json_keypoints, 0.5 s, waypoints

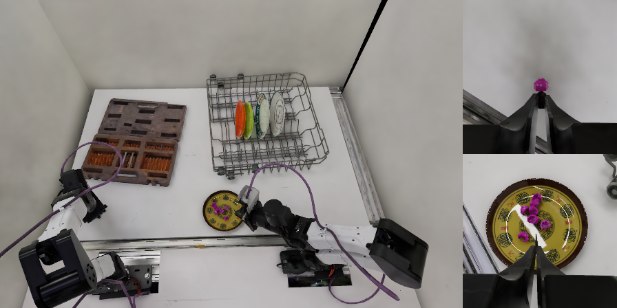R 166 -82 64, 55 73 -41, 80 -60 0, 2. L 213 396 40, 32 26 -91, 62 -78 -1, 10. Camera -166 -9 984, 52 -7 -85, -10 -99 2
{"right": {"points": [99.8, -169.3, 113.3, 156.8, -75.2, 64.2, 174.7, -88.6, 64.2]}, "left": {"points": [175.2, 364.8, 149.4, 222.4, 384.6, 39.8, 203.6, 408.3, 40.2]}}

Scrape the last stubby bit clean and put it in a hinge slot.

{"right": {"points": [100.4, -169.5, 113.6, 158.7, -76.3, 64.5, 174.7, -88.4, 64.6]}, "left": {"points": [147.4, 282.5, 207.6, 204.0, 267.4, 102.4, 198.1, 286.1, 98.5]}}
